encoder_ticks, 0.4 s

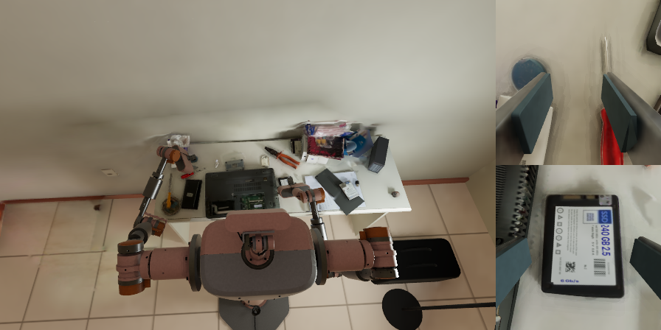R joints 101 -95 -100 -104 -4 82 2, 450 -202 35, 56 8 -82, 13 -99 0, 78. L joints -117 -79 114 -87 -33 86 45, 601 305 48, 25 -33 -91, -93 -36 -13, 37. Camera -156 27 1384, 48 -1 -87, -4 -100 -1
3200,965,905,862,1997,2976,2072,78,714,1155,3345,1055,1672,3025,2560,37

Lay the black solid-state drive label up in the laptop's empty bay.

3218,1002,871,896,2017,2958,2122,78,654,1131,3419,1100,1727,3157,2479,39
